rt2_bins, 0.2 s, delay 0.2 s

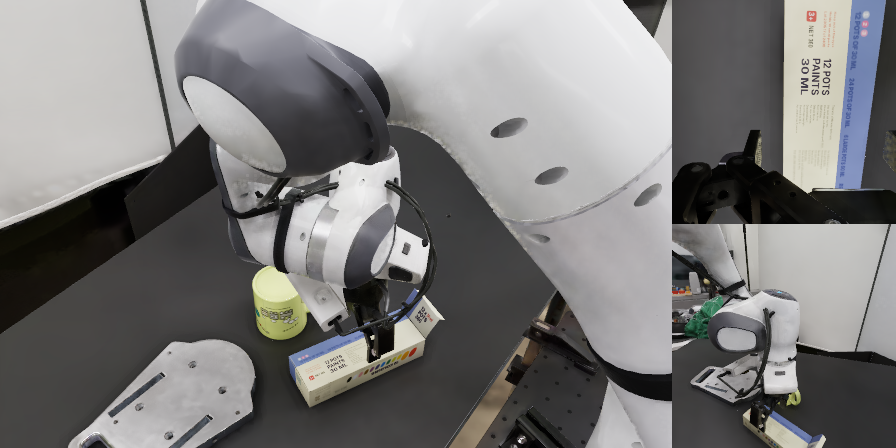R 393 -156 78, -1 3 -100, 91 -42 -2, 88. Camera 58 344 851, 45 -59 -67, -80 -60 0

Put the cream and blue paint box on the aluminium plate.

0 128 128 128 128 128 128 0
